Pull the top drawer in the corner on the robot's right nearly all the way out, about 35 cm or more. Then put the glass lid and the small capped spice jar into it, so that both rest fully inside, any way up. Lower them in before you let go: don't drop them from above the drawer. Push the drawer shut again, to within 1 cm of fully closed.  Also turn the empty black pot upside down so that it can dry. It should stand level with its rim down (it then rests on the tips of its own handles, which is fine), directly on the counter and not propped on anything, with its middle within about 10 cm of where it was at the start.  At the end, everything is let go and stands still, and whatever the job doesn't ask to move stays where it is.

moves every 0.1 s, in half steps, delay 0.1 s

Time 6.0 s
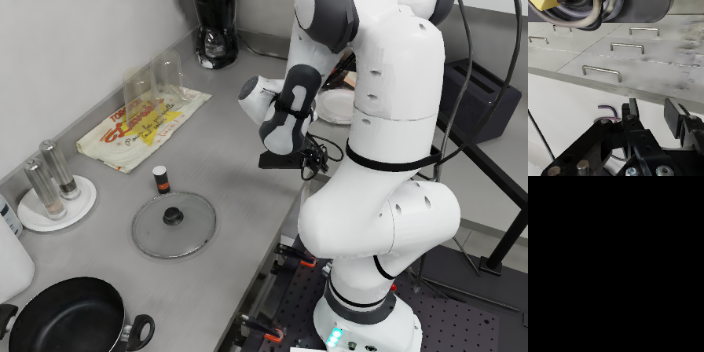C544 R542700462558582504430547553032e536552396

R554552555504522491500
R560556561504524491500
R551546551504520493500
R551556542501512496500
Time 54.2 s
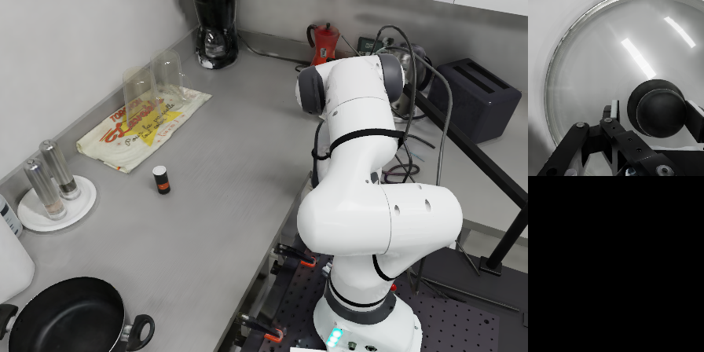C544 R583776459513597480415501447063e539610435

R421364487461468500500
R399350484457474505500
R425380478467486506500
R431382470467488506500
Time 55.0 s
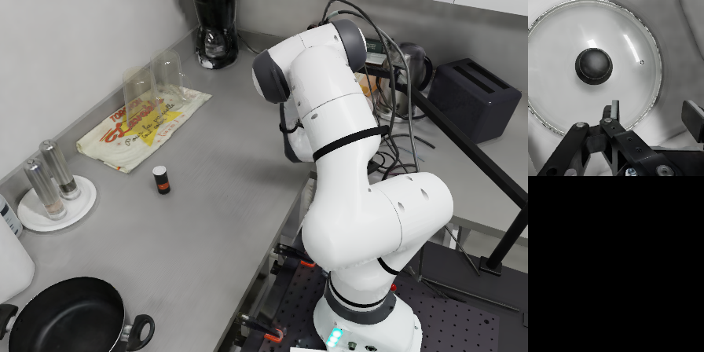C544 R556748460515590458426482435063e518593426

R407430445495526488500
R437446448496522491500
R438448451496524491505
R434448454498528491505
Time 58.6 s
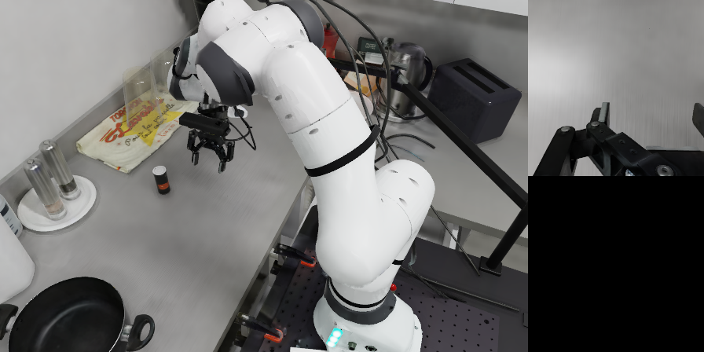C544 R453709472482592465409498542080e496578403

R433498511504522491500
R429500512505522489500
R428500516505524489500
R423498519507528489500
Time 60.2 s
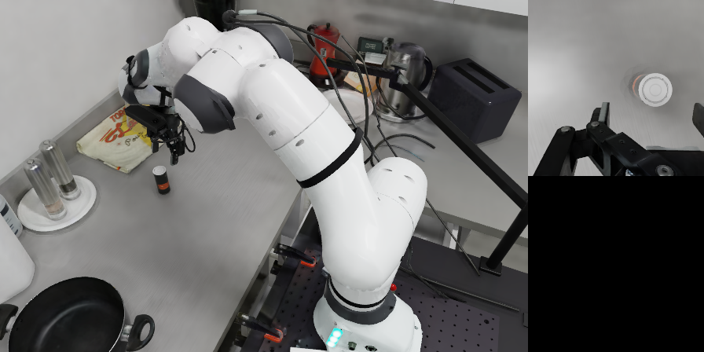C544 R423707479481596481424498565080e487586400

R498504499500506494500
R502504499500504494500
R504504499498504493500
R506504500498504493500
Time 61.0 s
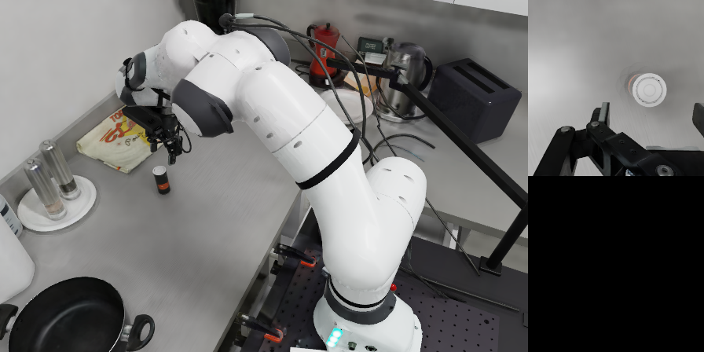C544 R423708480482597482426499567080e486587399

R505498495
R505498497
hold
hold
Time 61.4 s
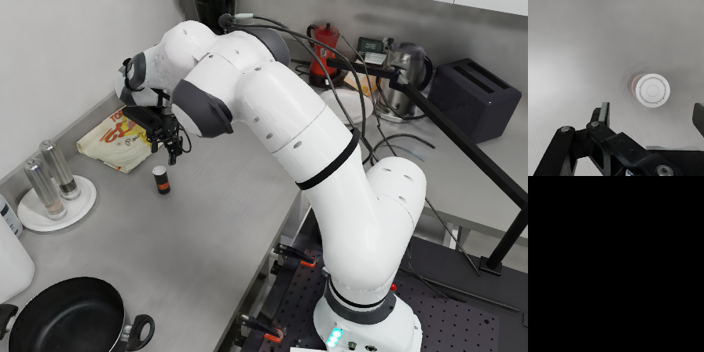C544 R423707479483597481426500567080e485588399

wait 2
R488524507
R478548513
R478550515
R479562509
R481562503
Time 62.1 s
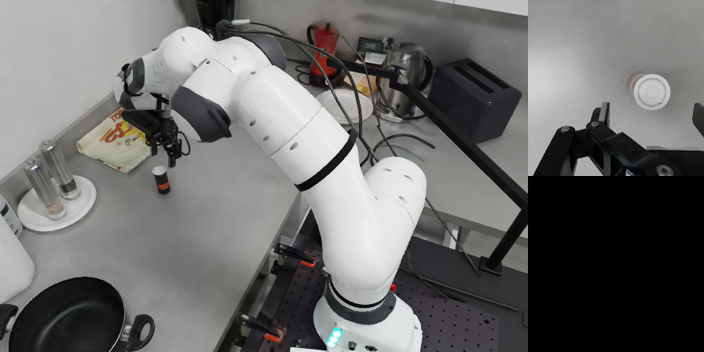C544 R422713480485597481425502567080e484592400

R479558501
R479542503
R478534505502502507500
R478530507502502507500
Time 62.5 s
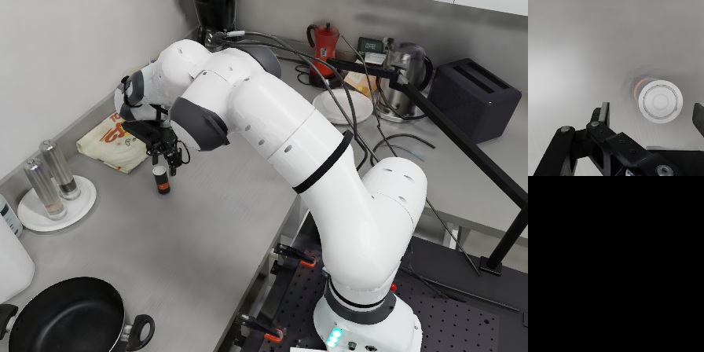C544 R422720478487597479425504566080e483597402

R478528507502504507500
R480528507502504507500
R480528507502504509500
R480528507502504509500
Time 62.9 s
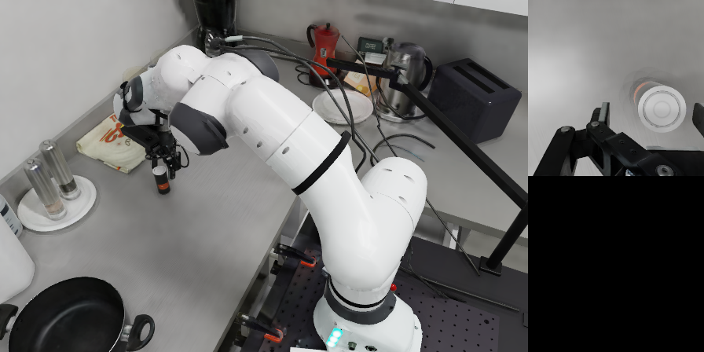C544 R421723478487597479425504566080e482599402

R482528506502504509500
R481524508504504509500
R483518508504504509500
R483512508502504509500
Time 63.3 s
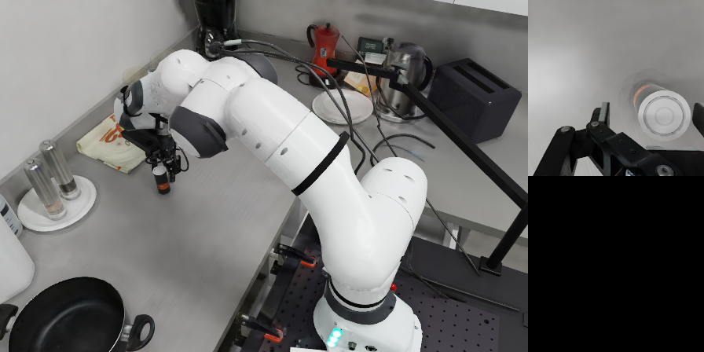C544 R420726477487597480425503566080e482601402

R485508509502502509460
R485506509502502509460
R486506507502502507460
R488508505502502507460
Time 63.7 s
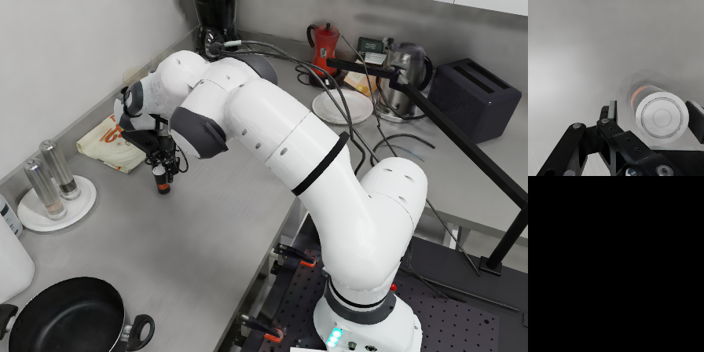C544 R419726478485597480426502567058e482601403

R493506504501500504460
R498504501501498502460
R499502502499498502460
R500502500500498500460
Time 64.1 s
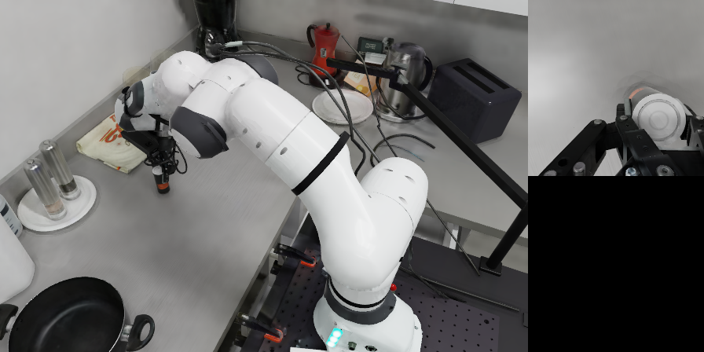C544 R418726479483597481426500567041e482601403

R500502500500498500460
hold
hold
hold
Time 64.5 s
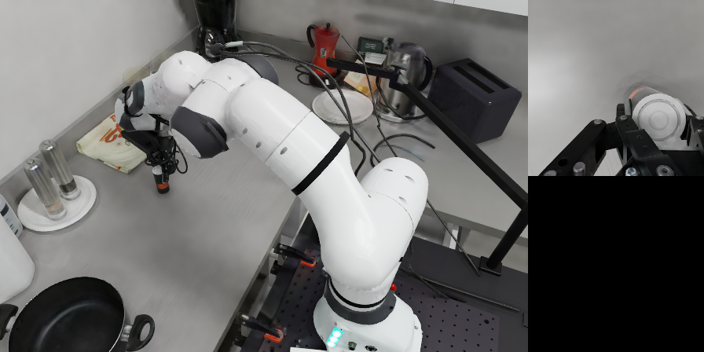C544 R418726479483597481425500567041e482601403

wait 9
R511462499498504501490
R519422499497506503490
R546408498491514510490
R570398492485522517490
R587404484482524522490
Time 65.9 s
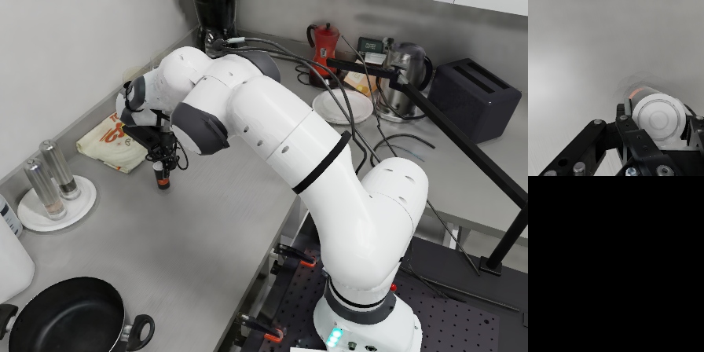C544 R421721481479596481429498570041e484597404

R599414476479526524490
R601420469477526525490
R593428462477526525490
R591430460479524524490
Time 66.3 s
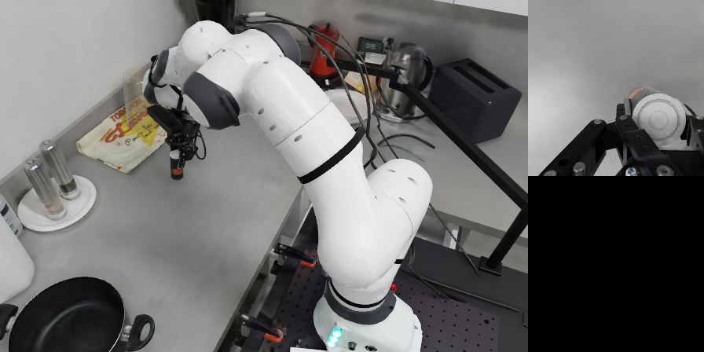C544 R435714483466591477439497579041e492587406

R591430462482524520490
R591428462482524520490
R570436462485520517490
R571438467489518512490
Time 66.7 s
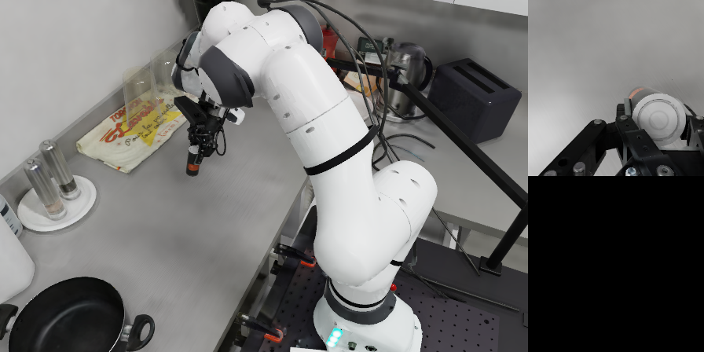C544 R448709483457587476449499586041e499579407

R576442470492518506490
R586442473493518504490
R573446474495516503490
R578448477499514498490
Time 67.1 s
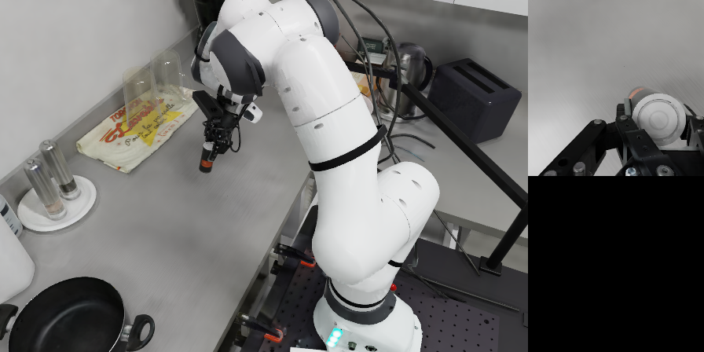C544 R459705483454586477456500590041e504574407

R584450479500514492490
R594454481503514488490
R581460482504512486490
R583462483505512481490
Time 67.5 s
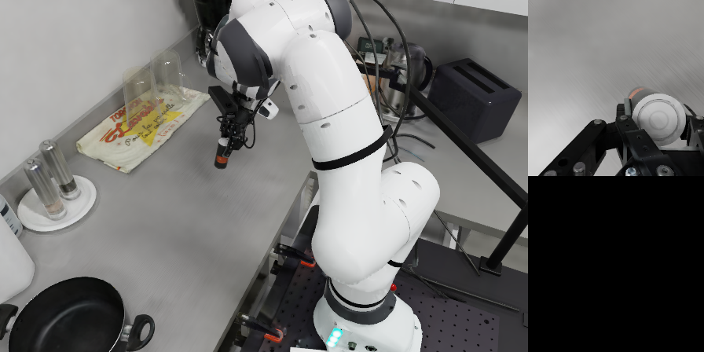C544 R473702485457588481461501592041e508569404

R587464484507512475490
R595466486508512469490
R571468481506510477490
R573468482507510475490
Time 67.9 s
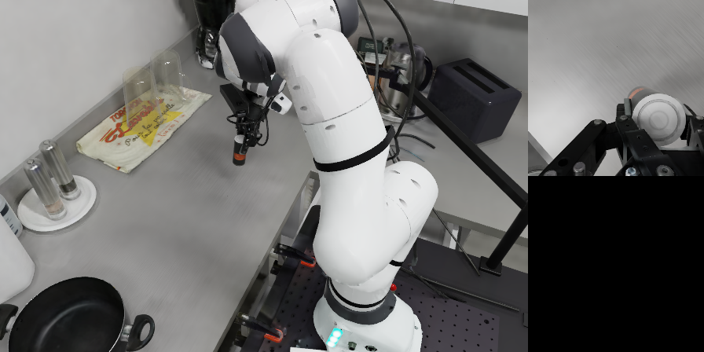C544 R485701486469594486464502593041e508566402

R582468486507512473490
R596468490511512468490
R600466489511512468490
R600466489513512468490e521458460
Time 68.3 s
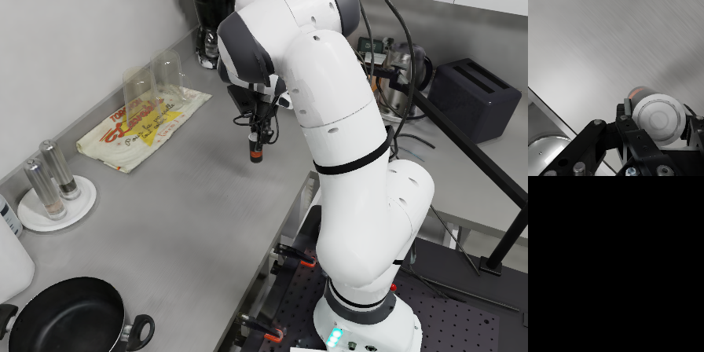C544 R496700488483598491466503594041e508564399

R599468487513512468490e520462462
R600474483512514470490
R599478478510514471490
R597484476509516473490
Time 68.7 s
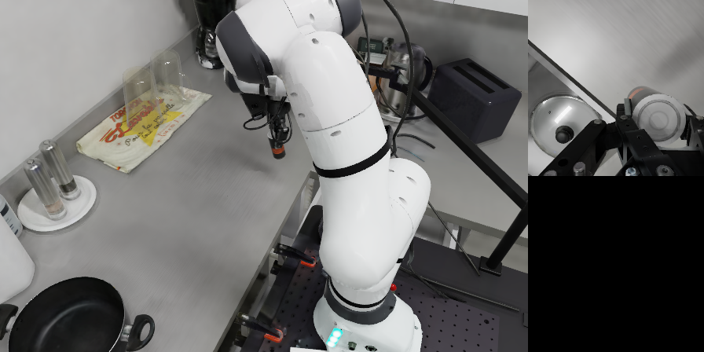C544 R512699490501600498471503596041e508562397

R572486478507512481490
R566502468505514487490
R566520460503516490490
R575532451500520492490
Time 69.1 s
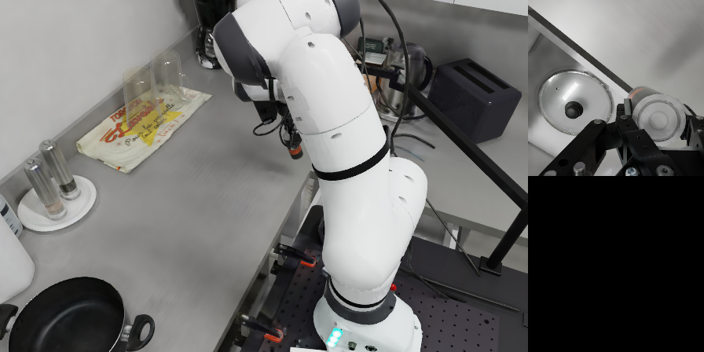C544 R524700487510599499477503597041e507562396

R561528458502516494490
R548536453499518502490
R535544447497520510490
R528556439494522515490
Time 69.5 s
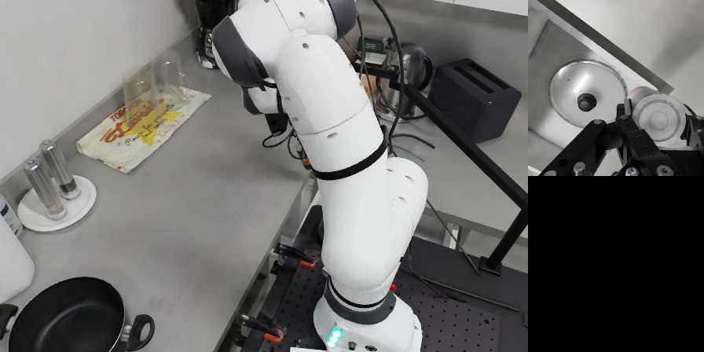C544 R532708480511599496485505599041e507564399

R522546448496516514490
R521548450496516515490
R519554451497516518490
R520562447496518522490
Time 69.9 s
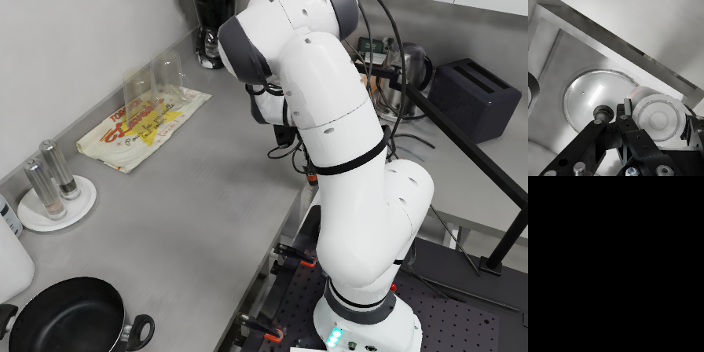C544 R535718473504600492493508599041e509567404

R517548457497516518490
R524552465498518516490
R522556471500520516490
R524566473500524516490
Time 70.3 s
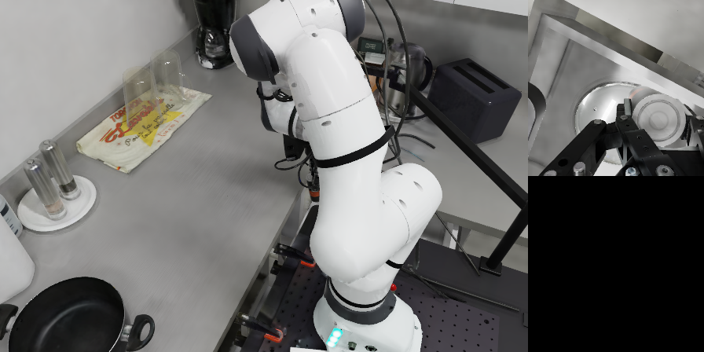C544 R538727468496599490500510599041e513571410

R523554483501520513490
R528558495503520513490
R528564505505522514490
R531572508505526514490
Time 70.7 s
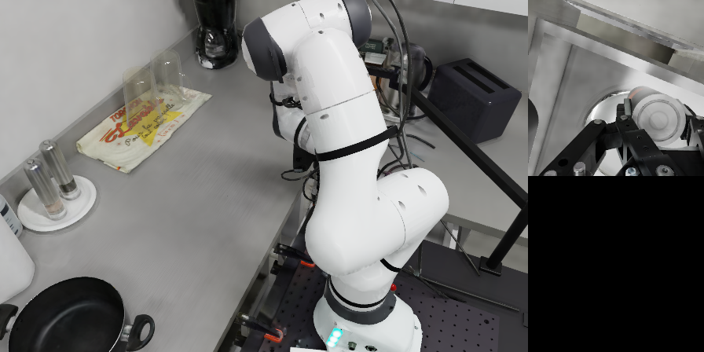C544 R542737465488599490510512599041e518577417

R529560510504522509490
R532562513504522509490
R532566519506524510490
R534572521506528510490
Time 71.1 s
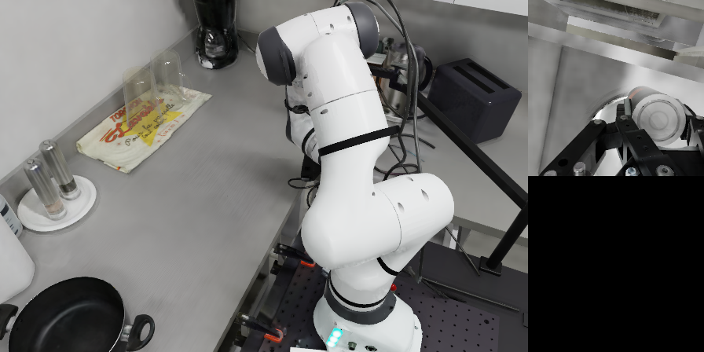C544 R546749465481598492521512597041e524586425

R532560519506522508490
R513564512513524505490
R496564507517526505490
R485558502520526503490
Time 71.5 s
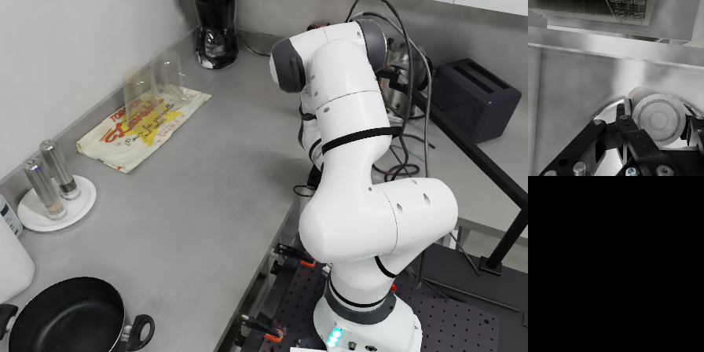C544 R548760466476597499533509594041e530595430

R482548499516518500490
R485536500513512499490
R489526503511508497490
R492516506509506496490
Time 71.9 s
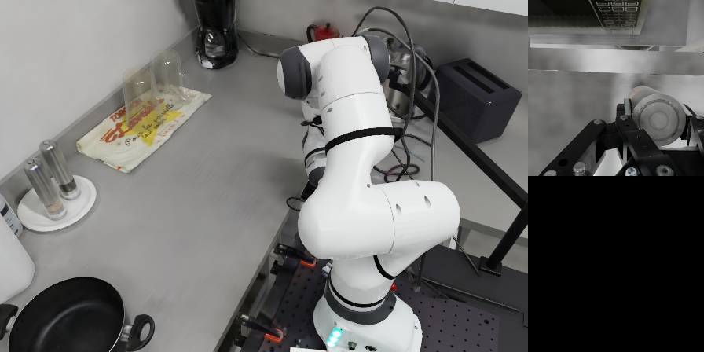C544 R544769464475596507540504591041e533601432

R498506506507504496490
R504504507505502495490
R509502506
R509504506
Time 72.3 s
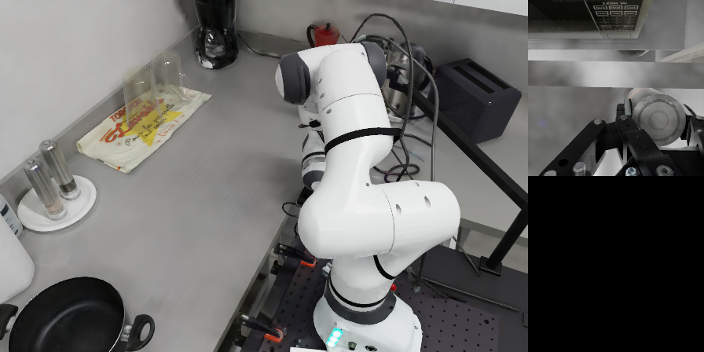C544 R542772465475596510541501591041e532605433

R509506504
R509506504
R510504503
R510500503
